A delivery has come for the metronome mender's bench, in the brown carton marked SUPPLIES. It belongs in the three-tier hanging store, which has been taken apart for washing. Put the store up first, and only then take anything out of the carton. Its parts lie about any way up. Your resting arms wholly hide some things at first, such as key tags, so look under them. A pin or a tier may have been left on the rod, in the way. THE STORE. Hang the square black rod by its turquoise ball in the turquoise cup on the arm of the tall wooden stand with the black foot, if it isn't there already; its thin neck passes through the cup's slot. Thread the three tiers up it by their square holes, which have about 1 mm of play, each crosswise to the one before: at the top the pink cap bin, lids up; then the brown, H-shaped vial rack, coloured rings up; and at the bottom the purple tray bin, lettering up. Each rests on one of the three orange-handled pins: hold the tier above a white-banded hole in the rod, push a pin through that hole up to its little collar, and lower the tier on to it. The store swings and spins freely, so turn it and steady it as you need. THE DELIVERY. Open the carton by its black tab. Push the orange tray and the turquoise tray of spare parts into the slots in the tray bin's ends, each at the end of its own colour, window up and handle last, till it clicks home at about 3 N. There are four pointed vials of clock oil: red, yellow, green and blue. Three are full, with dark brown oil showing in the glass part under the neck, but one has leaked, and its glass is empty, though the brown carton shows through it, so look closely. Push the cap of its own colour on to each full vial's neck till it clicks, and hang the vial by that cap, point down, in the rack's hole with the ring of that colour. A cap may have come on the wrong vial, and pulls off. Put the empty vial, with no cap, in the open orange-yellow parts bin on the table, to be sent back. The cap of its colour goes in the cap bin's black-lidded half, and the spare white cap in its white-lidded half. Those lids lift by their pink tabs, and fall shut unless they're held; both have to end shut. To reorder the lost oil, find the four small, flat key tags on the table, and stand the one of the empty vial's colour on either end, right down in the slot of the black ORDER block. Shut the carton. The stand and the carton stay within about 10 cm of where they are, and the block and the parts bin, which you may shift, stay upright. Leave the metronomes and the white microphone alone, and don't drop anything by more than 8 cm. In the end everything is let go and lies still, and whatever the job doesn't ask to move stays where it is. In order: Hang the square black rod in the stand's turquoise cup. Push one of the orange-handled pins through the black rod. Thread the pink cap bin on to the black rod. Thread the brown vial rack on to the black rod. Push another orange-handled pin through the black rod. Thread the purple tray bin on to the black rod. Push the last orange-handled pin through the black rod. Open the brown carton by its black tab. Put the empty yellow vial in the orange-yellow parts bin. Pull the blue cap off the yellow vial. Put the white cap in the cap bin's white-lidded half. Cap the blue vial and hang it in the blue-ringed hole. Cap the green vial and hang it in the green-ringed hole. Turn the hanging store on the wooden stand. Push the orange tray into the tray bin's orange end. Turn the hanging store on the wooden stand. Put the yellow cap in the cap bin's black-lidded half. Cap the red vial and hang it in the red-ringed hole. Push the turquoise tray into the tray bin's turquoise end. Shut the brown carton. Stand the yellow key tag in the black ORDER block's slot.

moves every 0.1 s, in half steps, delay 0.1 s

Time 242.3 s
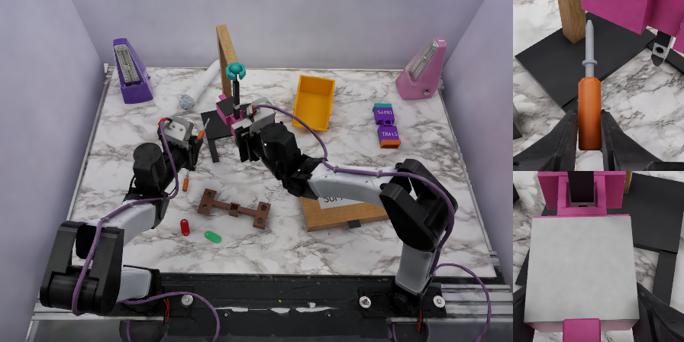C559 R498695396453527584587499550050 L469693392544511589590499456012

R500506500
R498504499
hold
hold
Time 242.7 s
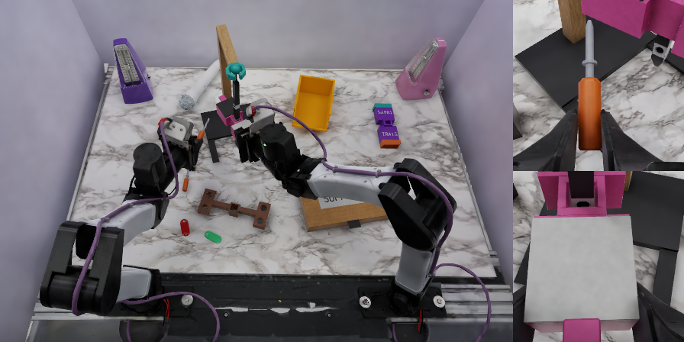C559 R498696396453528584587499550050 L469693392544511589590499456012

R500494500
R500488500
R500482500
R500476500
R500468500
R497462501
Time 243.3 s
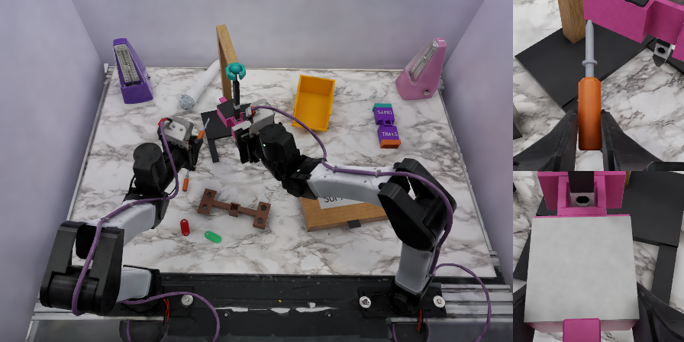C559 R499697396453530583587498550050 L469693392544511589590499456012

R497452501504500504490
R497446501505500507490
R497444501505500507490
R497440501505500507490
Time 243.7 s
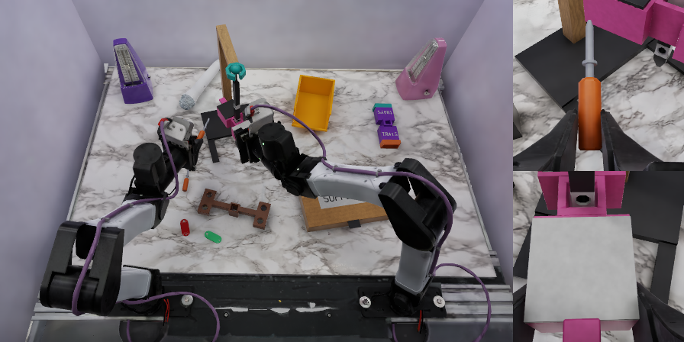C559 R499697396454531583587497550050 L469693392544511589590499456012

R497432501505500507490
R497432501507500508490
R500428500507500508490
R501426498507500508490
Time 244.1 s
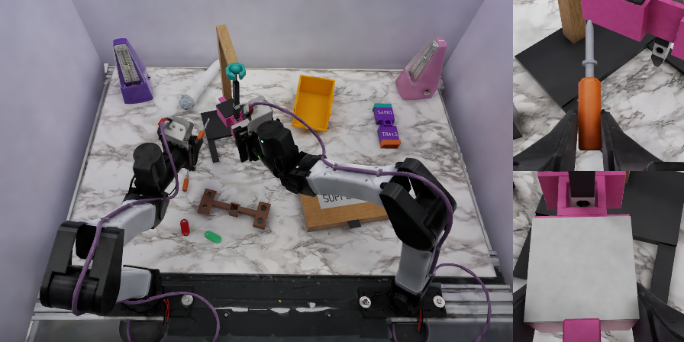C559 R498696396454532583587497550050 L469693392544511589590499456012

R501424498507500508490
R501418498508500511490
R501416498508500511490
R501420498508500511490
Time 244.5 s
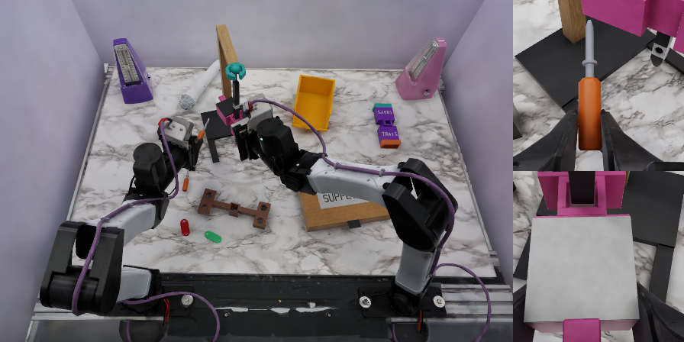C559 R498694396454532583587497550050 L469693392544511589590499456012

R501420498506500510490
R501420498507500508490
R501422498507500508490
R502420496508500511490
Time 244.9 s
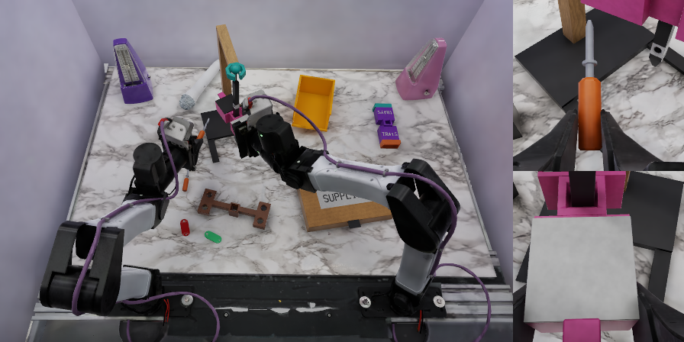C559 R498692396454533583587497550050 L469693392544511589590499456012

R502416496508500511490
R501414498510500512490
R501408498510500512490
R500404500511500514490
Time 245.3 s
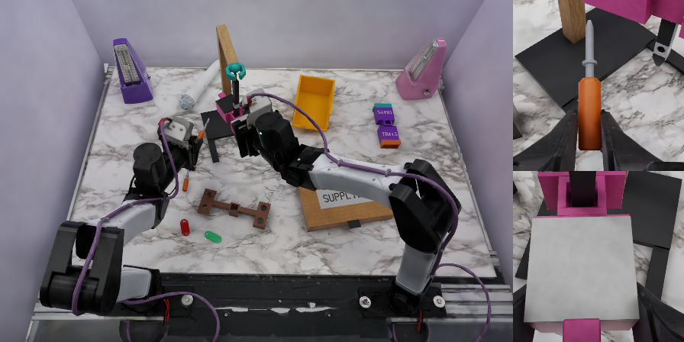C559 R498691396454534582587496550050 L469693392544511589590499456012

R498404499511500514490
R498400499513500515490
R501400498513500515490
R501402498511500514490
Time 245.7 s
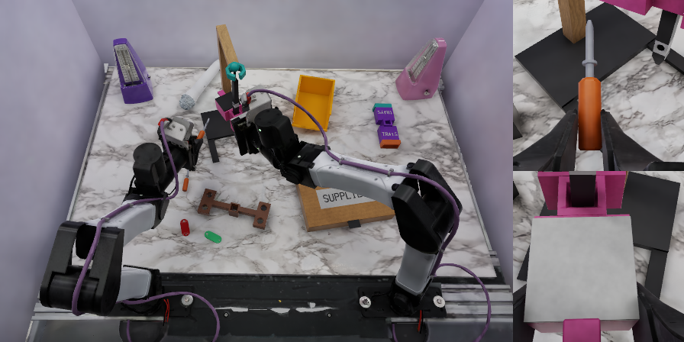C559 R498689396454535582587496550050 L469693392544511589590499456012

R501400498511500514490
R501400498511500514490
R502402496511500514490
R502400496513500515490
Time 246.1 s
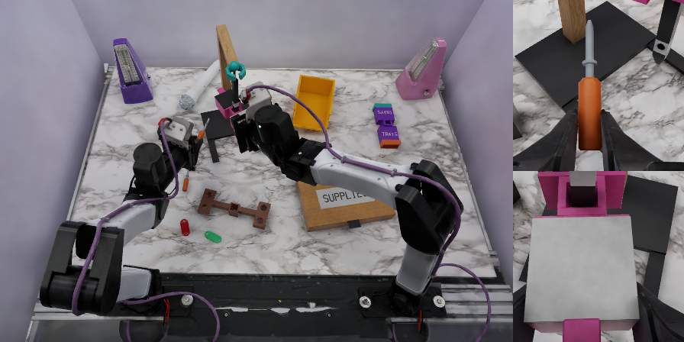C559 R498686396455536582587496550050 L469693392544511589590499456012

R499396497514500516490
R498392499513500518490
R498390499515500519490
R500500500500500500490
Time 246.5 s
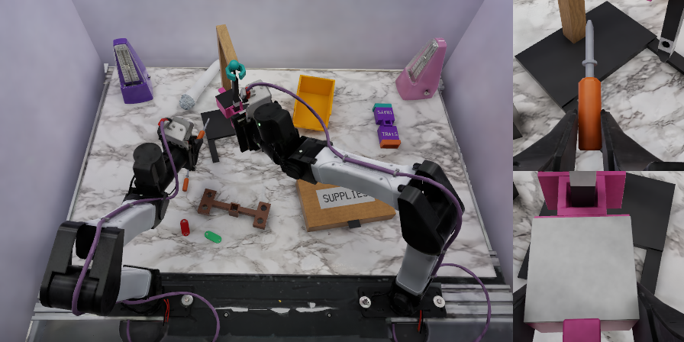C559 R499685396455537582587495550050 L469693392544511589590499456012

R500500500
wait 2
R501504498
R502510496503500504490
R502516496
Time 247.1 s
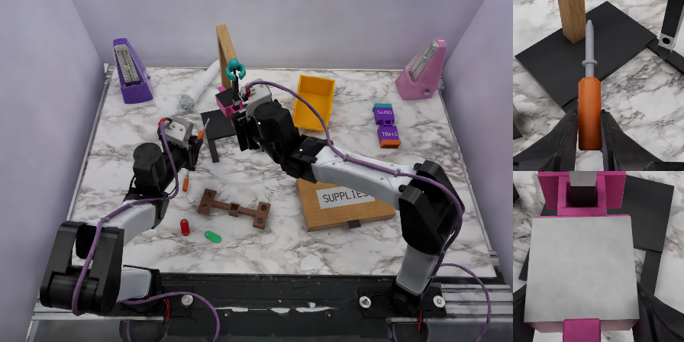C559 R499685396455537582587495550050 L469693392544511589590499456012

R503518495504500506490
R500510496507500508490
R500512496508500511490
R503514495508500511490
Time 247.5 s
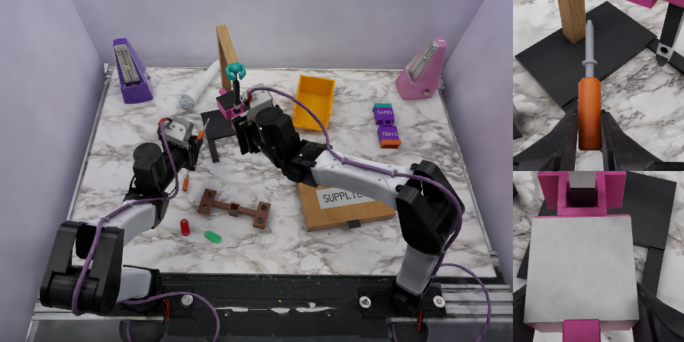C559 R499688396455535582587496549050 L469693392544511589590499456012

R504512493508500511490
R497496496511500514490
R493482501513500515490
R493476501511500514490
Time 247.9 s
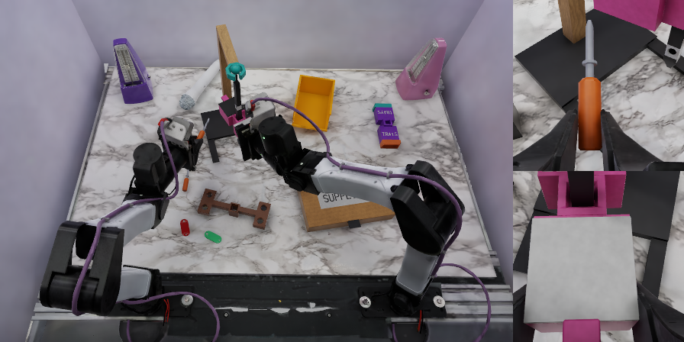C559 R500693395454533583587497549050 L469693392544511589590499456012

R493476501510500512490
R496482498507500508490
R497488496504500506490
R499490497504500504490
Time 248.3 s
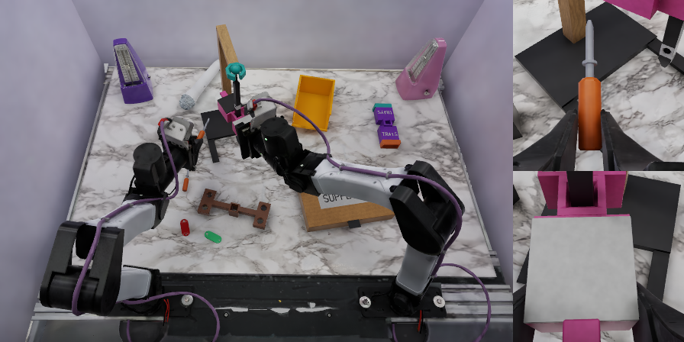C559 R499691396453529584587498549050 L469693392544511589590499456012

R499490497
R499490497
R499488497
R499490497
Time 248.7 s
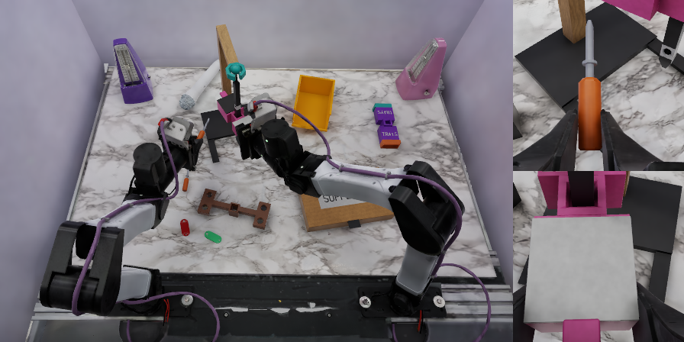C559 R499691395453528584587499549050 L469693392544511589590499456012

R501490498
R500490500
R500490500
R500490500
R500490500
R500490500
R500490500
R500490500
R500490500
R500492500
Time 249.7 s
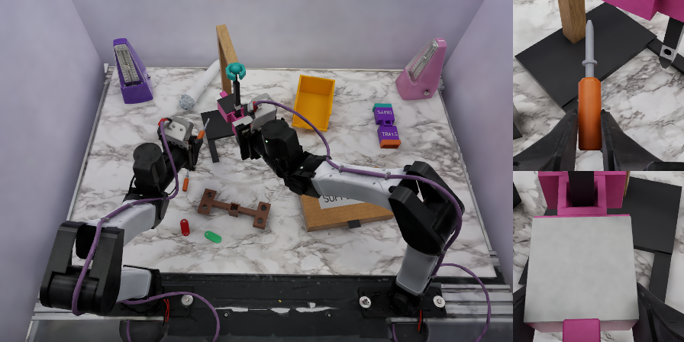C559 R499691395453528584587499549050 L469693392544511589590499456012

R502494501
R501496503
hold
hold
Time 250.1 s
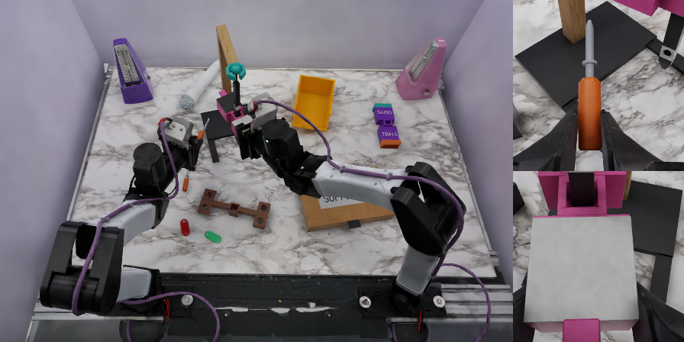C559 R499690395453527584587499549050 L469693392544511589590499456012

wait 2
R502496505498500499490
R502490505
R503484508497498501490
R502480510
R500474509
R500482504
R500494500
R500504496496498498490
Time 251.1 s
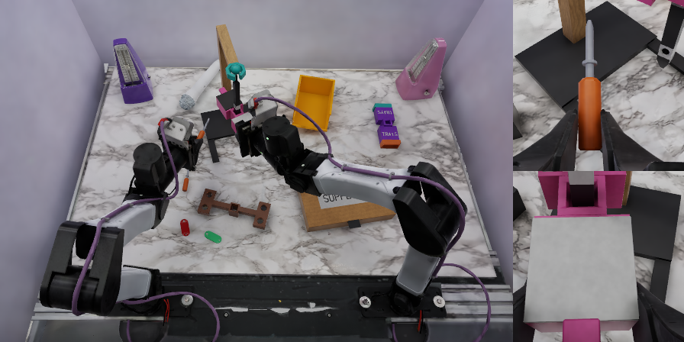C559 R499688395452526584587499550050 L469693392544511589590499456012

R499500497
R500492500
R503488504
R502482505496498500490
R498476504
R498478504
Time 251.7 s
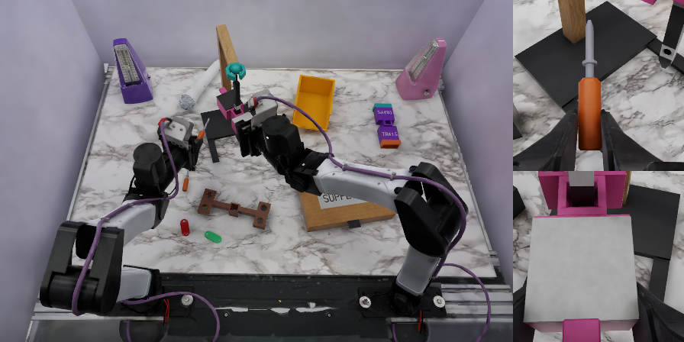C559 R499687395453527584587499550050 L469693392544511589590499456012

R498474504
R498472504
R498470504
R500466504
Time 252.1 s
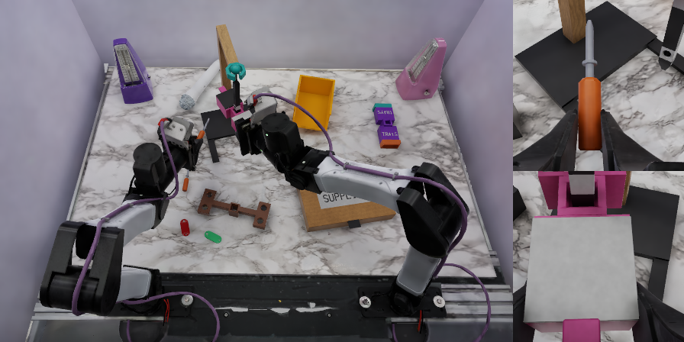C559 R499686395453528584587499550050 L469693392544511589590499456012

R501470503
R501474503
R499472502
R499470502
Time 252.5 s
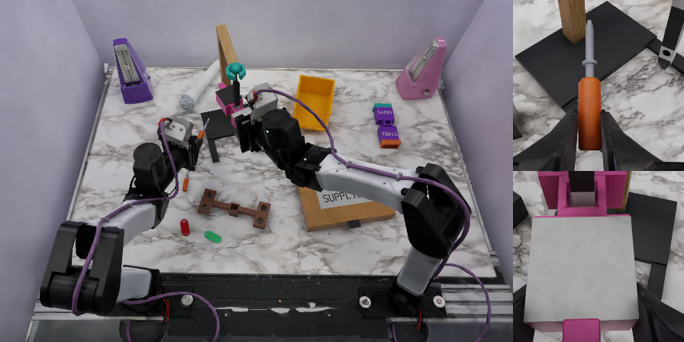C559 R499683395452528584587499550050 L469693392544511589590499456012

R499470502
R499470502
R499470502
R499470502
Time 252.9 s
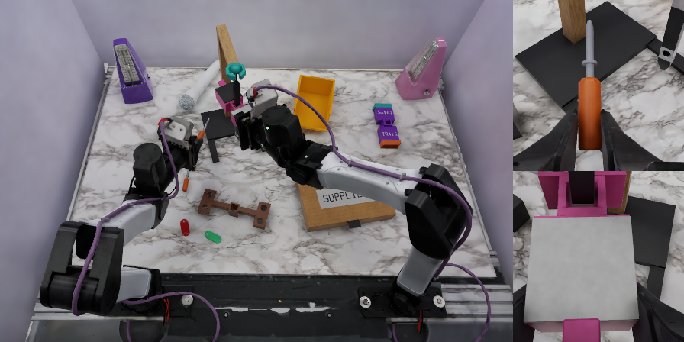C559 R499680396452528584587499550050 L469693392544511589590499456012

R499470502
R502470501
R502472501
R502472501
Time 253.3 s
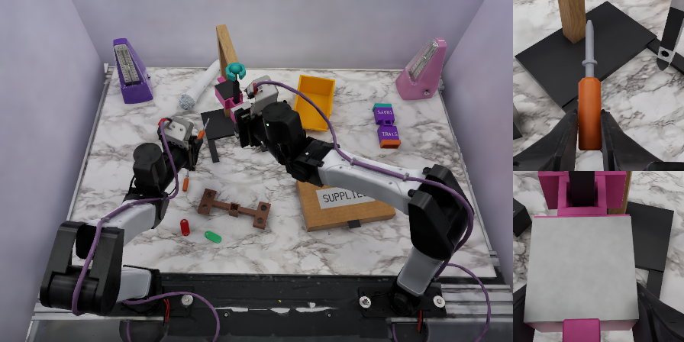C559 R499678396452527584587499550050 L469693392544511589590499456012

R500470500
R499470502
R500468500
R500468500
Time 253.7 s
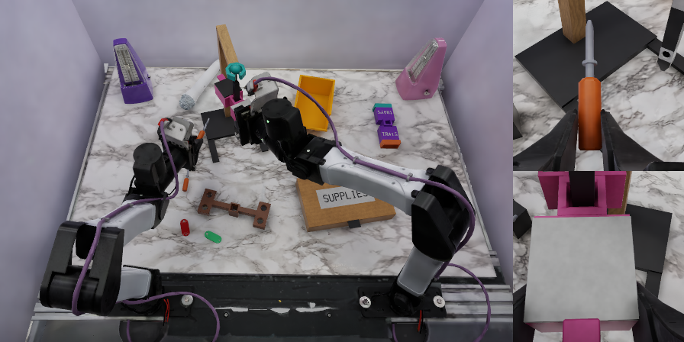C559 R499675396452528583587499550050 L469693392544511589590499456012

R502472501
R501478498
R500484496497500501490
R500486496
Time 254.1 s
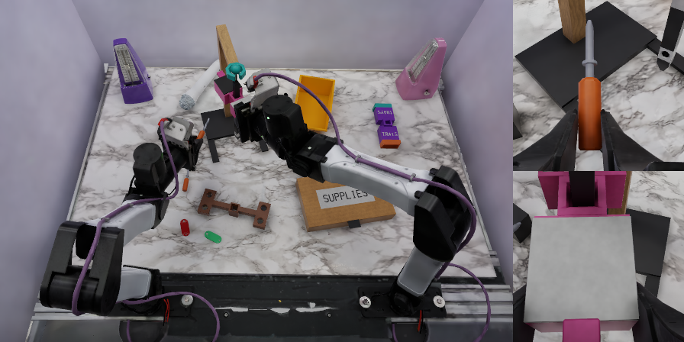C559 R499673396452527584587499550050 L469693392544511589590499456012

R499486497
R504486502
R504486500
R502486501
R500490500
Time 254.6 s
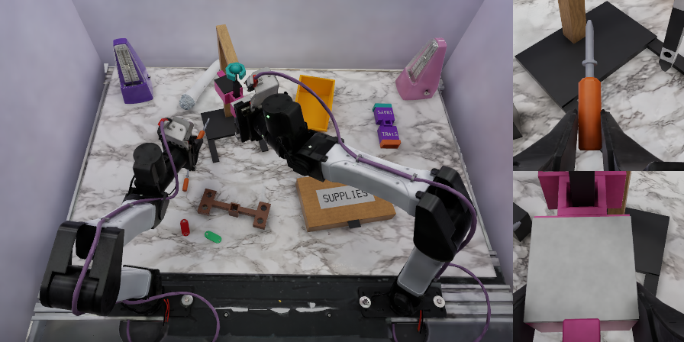C559 R499672395453528583587499550050 L469693392544511589590499456012

R500494500
hold
R500504500
R498504499
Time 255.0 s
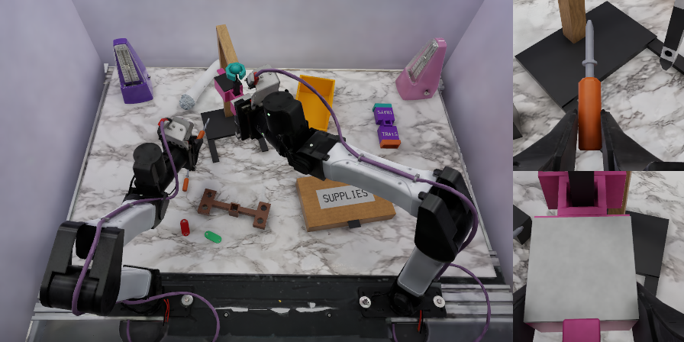C559 R499671395452528583587499550050 L469693392544511589590499456012

R498504499
R498504499
R500504500
R500504500
R500504500
R500504500
R500504500
R500504500
R500504500
R500504500
R500504500
R498504499
R498504499
R500504500
R500504500
R500504500 L491490496495512506490
R500504500 L485482490490524515490
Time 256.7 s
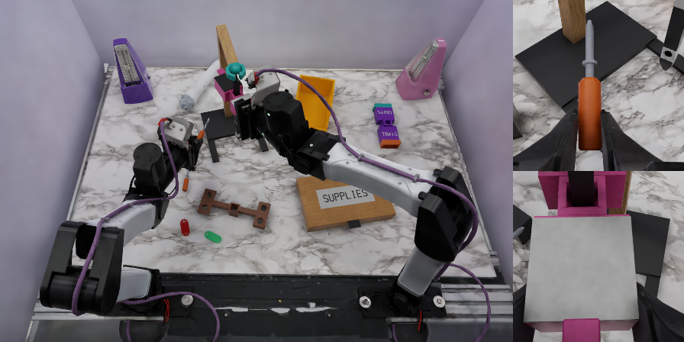C559 R499671395452528583587500550050 L469693392544511589590499456012

R500504500 L486472488484536519490
R500504500 L497466487480546522490
R498504499 L512478481472554520490
L517494475465558521490
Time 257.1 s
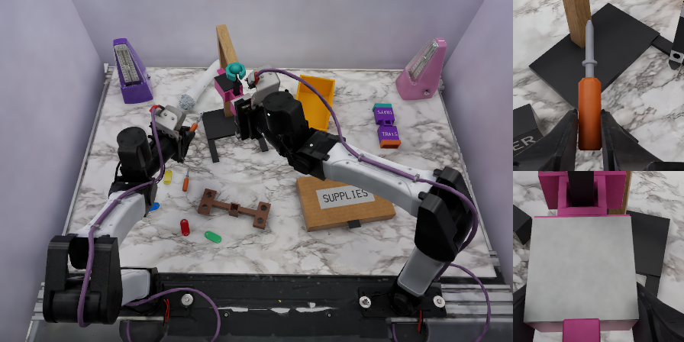C559 R499671395452528583587500550050 L465686394552516584584505447012

L516498472463558520490
L516502472462558519490
L529494468461558516490
L546486462461558516490
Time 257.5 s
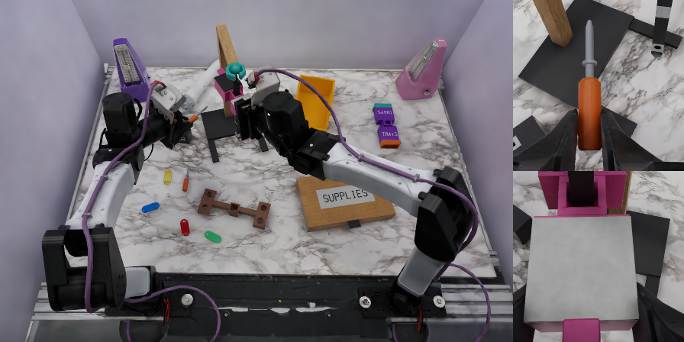C559 R499671395452528583587500550050 L465679395567530568569509429012

L551496465465544512490
L549510469468528506490
L544526466470516501490
L535522475477510497490
